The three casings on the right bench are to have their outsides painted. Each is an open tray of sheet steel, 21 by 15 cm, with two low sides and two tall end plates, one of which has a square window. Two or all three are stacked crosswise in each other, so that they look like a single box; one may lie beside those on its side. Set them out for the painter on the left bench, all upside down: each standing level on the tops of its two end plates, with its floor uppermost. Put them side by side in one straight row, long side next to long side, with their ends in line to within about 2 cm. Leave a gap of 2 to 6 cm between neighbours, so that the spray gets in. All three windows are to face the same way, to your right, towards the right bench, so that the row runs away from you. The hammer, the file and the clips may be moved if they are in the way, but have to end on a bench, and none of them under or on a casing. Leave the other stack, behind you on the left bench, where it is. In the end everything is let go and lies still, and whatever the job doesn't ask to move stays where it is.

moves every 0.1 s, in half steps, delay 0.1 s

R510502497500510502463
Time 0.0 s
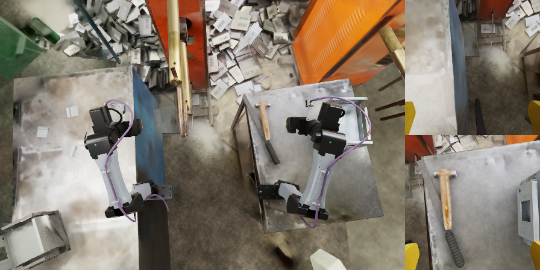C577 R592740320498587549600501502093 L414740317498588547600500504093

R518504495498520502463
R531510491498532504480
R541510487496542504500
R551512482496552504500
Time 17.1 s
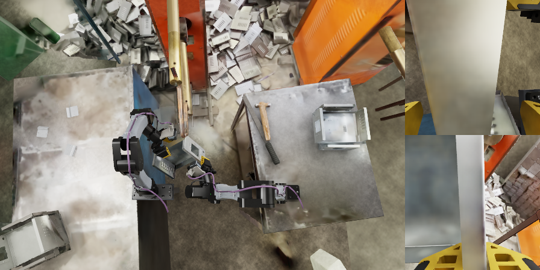C577 R487799290480528594582453532012 L452800299558567455501444417080

L511508509512496501500
L507504515512496501500
L506500520514496501500
L504498522514496501500
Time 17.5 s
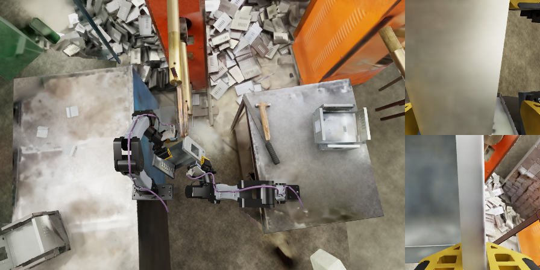C577 R487799290480528594582453532012 L453801297558567454501443418080

L504498520512496501500
L504496520512496501500
L504498520512496501500
L501496516512498501500
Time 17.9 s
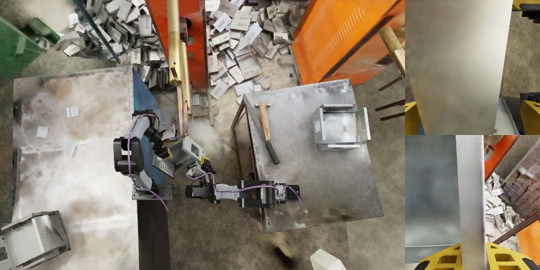C577 R488799290480529594582453532012 L453801298559568456501444417080

L501498512508498501500
L501500508
L500502504
hold
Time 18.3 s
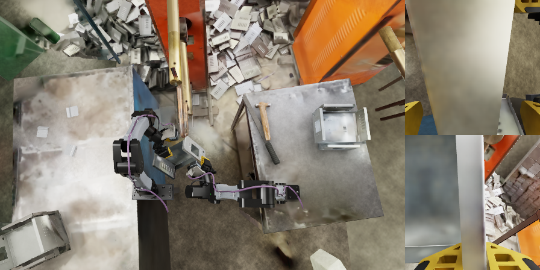C577 R487799290480529594582453532012 L453801300559570459503448415080

hold
hold
L500500500500500500460
L500500500500500500460
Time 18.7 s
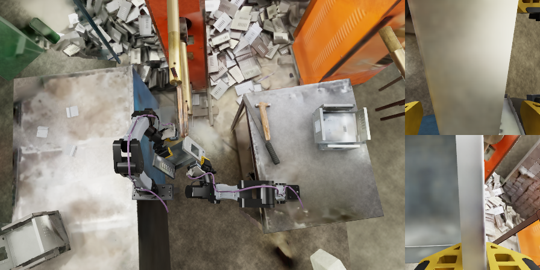C577 R487799290480529594582453532012 L453801300559570459503448415070

L500500500500500500460
L500500500500500500460
L500498498498500500466
L500498498498502500467
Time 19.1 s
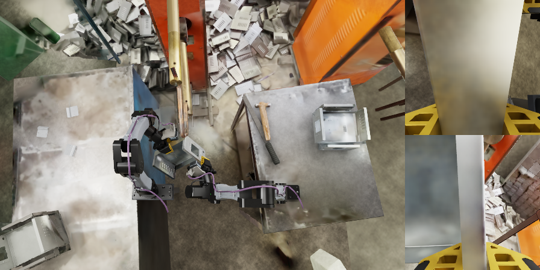C577 R487799290480529594582453532012 L453801300559570460503448414034

L500498498498500500467
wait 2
R500500500500500500540
R500500500500500500540
R502504500500498496534
R504510498497496488507 L504492494
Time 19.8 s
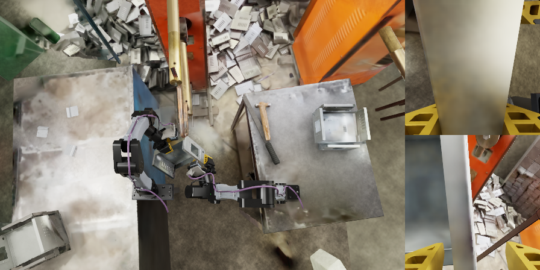C577 R487798290480526594585457530051 L453802301558572461503450414034

R504512498497496486500 L504492494496500496490
R504512498497496486500 L504492494496500496490
R504512498497496486500 L504492494496500496490
R504512498497496488500 L504492494496500496490
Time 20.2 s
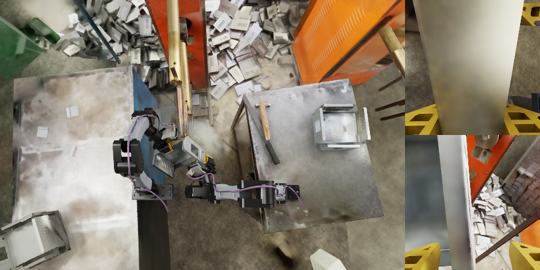C577 R487798290480526594585456530056 L452802301557572461503450414034

R511512487495498488500 L504492494496500496490
R518512478495500486500 L504492494
R523504464495500490500 L504494498
R520492450496500496500 L504496500
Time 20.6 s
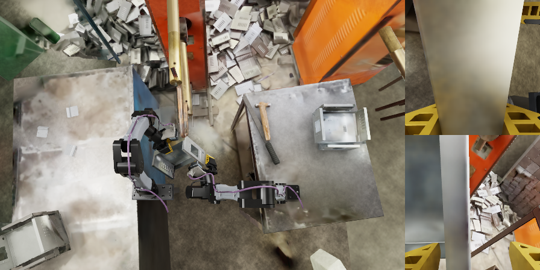C577 R490800289482529594581450531056 L453801300557571459503449414034

R524478444490500501500 L504498502
R528466444484500503500
R544448468476502506500
R557438491469504509500
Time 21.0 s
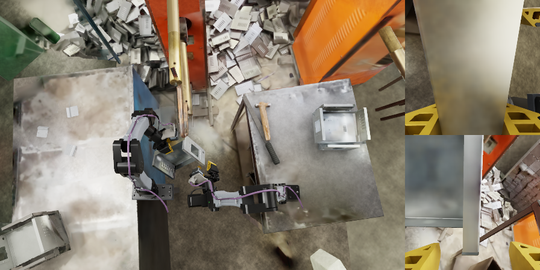C577 R492799281481534592578449536056 L453801300558570459503448414034

R570442520466508507500 L486490501504502504490
R579460538468508501500 L470480502511506507490
R567488539475508494500 L470480502511506507490
R566500541477508488500 L450468508521506512490
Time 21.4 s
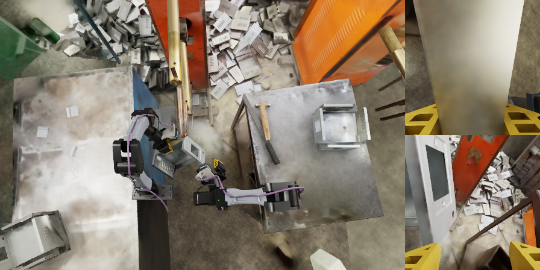C577 R500788283480546586583461540056 L453800300558570459501449414034

R564502541475506486500 L431456514529506516490
R557500537479506488500 L435458513529504516490
R559494539479506492500 L429452514534504519490
R557498535479504490500 L427452512534506521490
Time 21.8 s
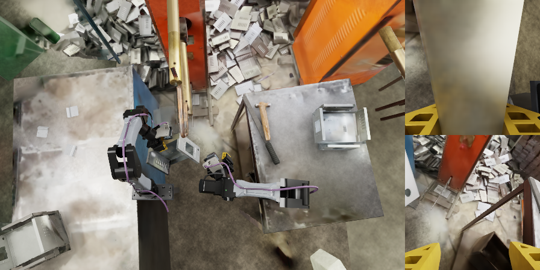C577 R509786290487556582584463539056 L446794303556576467502459409034

R557502535481504489500 L427454512534504521490
R561498539481506489500 L419450519540502523490
R565498539479506490500 L417448521544502525490
R557500532481506491500 L427456518538500523490
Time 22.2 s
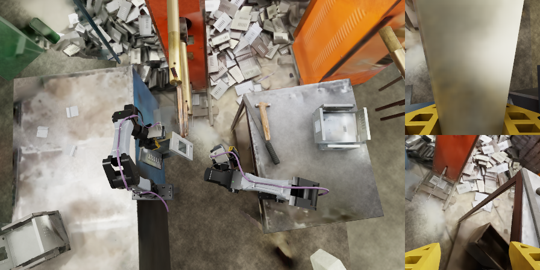C577 R517785297493563577585464538056 L438787305552583480504474404034

R563498531479506492500 L426456526542498525490
R567500533477506492500 L424454532546498526490
R556500528481504493500 L432462532540498525490
R558496525480504496500 L427460544546496526490
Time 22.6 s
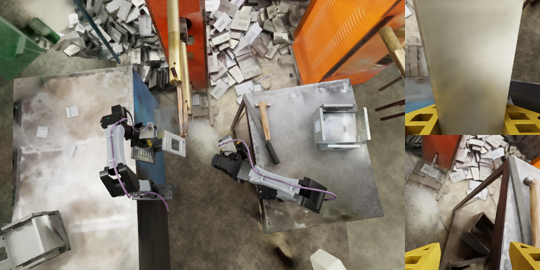C577 R527784305500570572587464535056 L430780307548587494507490401033

R560494525480504496500 L424460554552494526490
R552494522482504497500 L430466552548494526490
R554486524482504499500 L425460570556492528490
R556482526480504502500 L421456589565492529490
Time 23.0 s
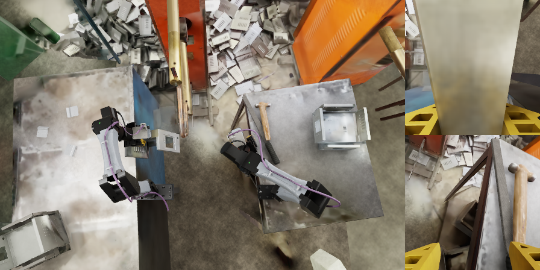C577 R538784309507576564587464533056 L424776309545589506510502400033

R546478524484504505500 L425460586560492527490
R546474522486504505500 L420456601566490527490
R546474520484502505500 L419450611570492526490
R544476521486502505500 L423448609568492525490
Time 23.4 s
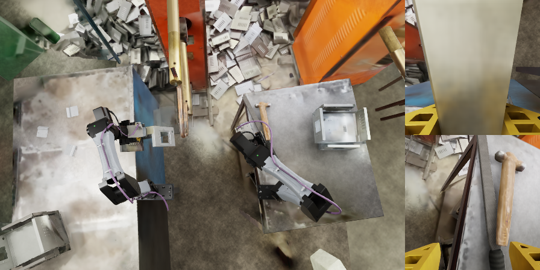C577 R547782313511581557589466531056 L417774315541589520512516402033

R548474520486504505500 L415444617572492526490
R547474516487502507500 L412442626574492526490
R548472518487502507500 L410444626572490526490
R548472518489502507500 L405444634573490528490
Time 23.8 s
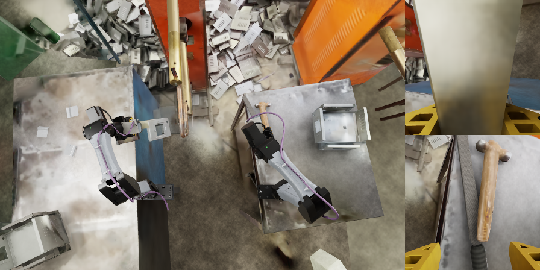C577 R558780317515586549591469527056 L411771323538585537515533407033

R525478510493498507500 L417450615562492527490
R527480512491500507500 L411450620562492527490
R533482513489500507500 L406444624567492529490
R527482516493502507500 L415444611562492527490
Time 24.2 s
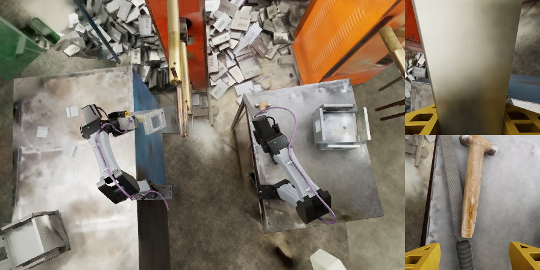C577 R565777319515588545592471525056 L406771331535580548516545412033

R530488518490500505500 L405442618565490529490
R532492518486500505500 L400438625569490531490
R527492516488500505500 L409440612562490527490
R530490518491502507500 L401438618565488529490
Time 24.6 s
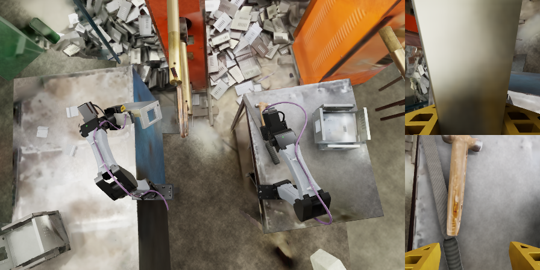C577 R572775322516590540594473522056 L400772340533575558516556418033

R513494511493498507500 L416432599558490527490
R528492518491502507500 L406430608565490529490
R515496513493498507500 L415428593559490529490
R528492518491502507500 L402428606565488531490
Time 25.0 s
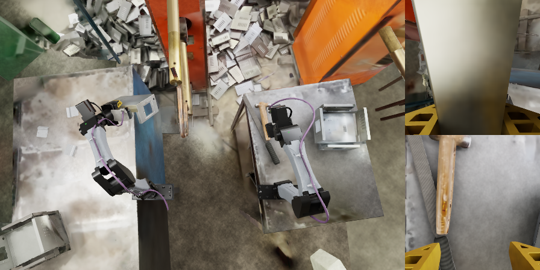C577 R577774323517592536594475521056 L395774346530570564516563424033

R515496513493498507500 L413424591559488531490
R528492520493502509500 L404424604565488533490
R515496513495498508500 L415420589561490531490
R530494518493502509500 L402422600567488533490
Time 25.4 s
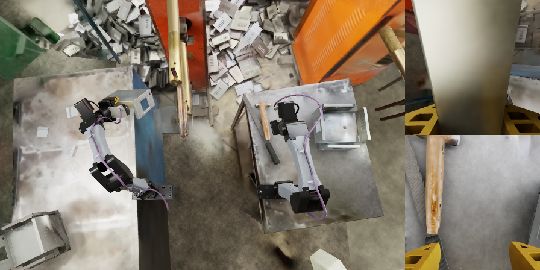C577 R582773325517593532595476519056 L390775352528566570516569429033

R517496515495498506500 L411418586561488531490
R530494520493502509500 L399418596567488535490
R517496515495498508500 L412414581563488535490
R528494520493502509500 L403412592569488537490
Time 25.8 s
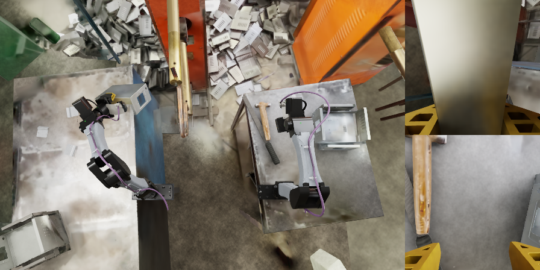C577 R587772327517594529596478517056 L385778358525561576517574435033

R515498515495498508500 L414406579563488535490
R530498520493502511500 L401412586569486539490
R519500512495500510500 L412410573563488537490
R534496519495502510500 L398412583572486540490
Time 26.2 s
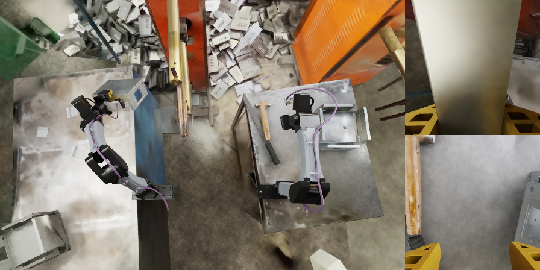C577 R593771328516595526597480516056 L379780364522555581516580442033

R519498514495498510500 L411404569565486537490
R528498518495500510500 L408402574570486540490
R513502513497498510500 L421392561563488539490
R529502516495502512500 L409404566572486540490
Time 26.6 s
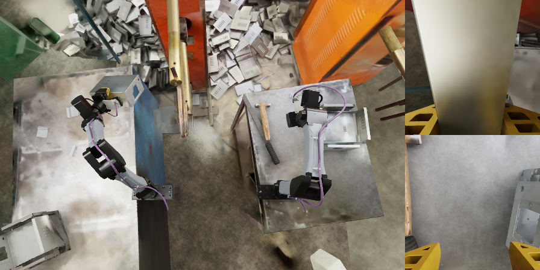C577 R598771330514596523597482514056 L374784369519549585516584448033

R548502520493504513500 L397418569576484542490
R554500524493506513500 L395424567576482542490
R558504521495506514500 L394436559578480542490
R556506518493504517500 L396440553580478544490
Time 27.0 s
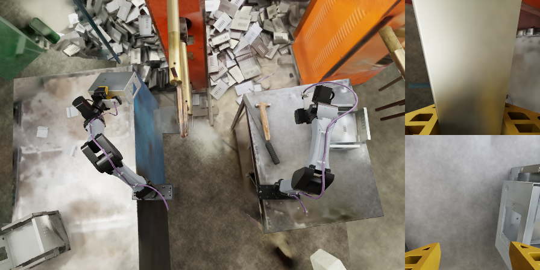C577 R607770333513597520598485509056 L369790375516540590515589457033

R551506516495504516500 L401446544576476542490
R551506516497502516500 L406462532571474538490
R543510511497502516500 L411470521567472535490
R537508509497500516500 L419472511559472531490
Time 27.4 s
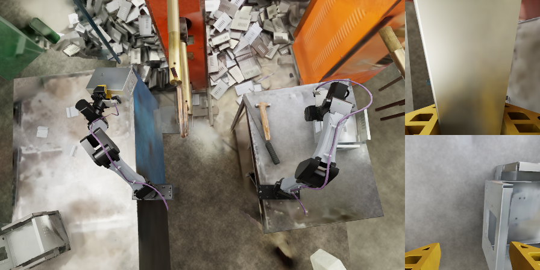C577 R618770335510598517599489504056 L363795380514525596509596474033

R531510510499500516500 L424470504552470526490
R521510508499500516500 L428468500544470521490
R513508507499498514500 L432466498539470517490
R509508507499498512500 L433466493535470513490
